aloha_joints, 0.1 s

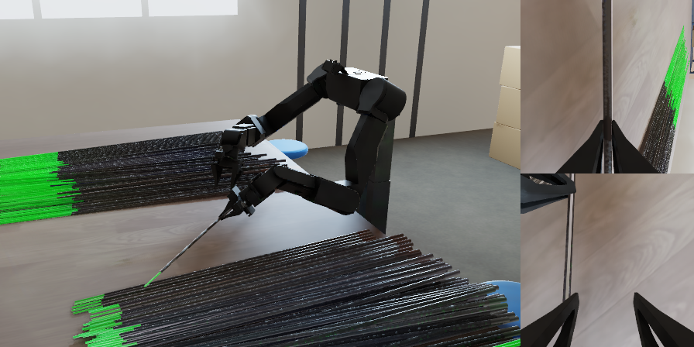R joints -56 8 61 -76 -50 -5 71, 532 68 149, 32 39 -86, 77 -63 0, 55. L joints 29 -9 -4 85 60 51 -48, 583 224 105, 73 -26 -64, 49 -44 75, 8. Camera 987 1688 805, -32 -88 -34, -94 34 0
[0.508, -0.161, -0.073, 1.490, 1.052, 0.898, -0.832, 0.08, -0.971, 0.145, 1.062, -1.335, -0.873, -0.082, 1.240, 0.55]

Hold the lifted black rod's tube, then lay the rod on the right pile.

[0.463, -0.089, -0.005, 1.542, 1.067, 0.881, -0.747, 0.00, -0.993, 0.068, 1.089, -1.264, -0.877, -0.037, 1.221, 0.56]
